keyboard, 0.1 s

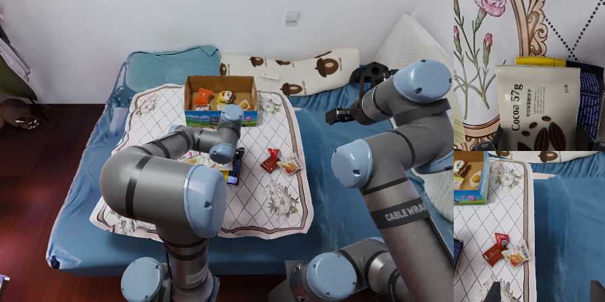R 336 573 485, 1 89 46, 100 -2 1, 88. L -20 940 579, -10 99 3, 99 10 -7, 70. Camera 988, -1 83 56, 100 1 0

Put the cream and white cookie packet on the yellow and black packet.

L> d1 x1
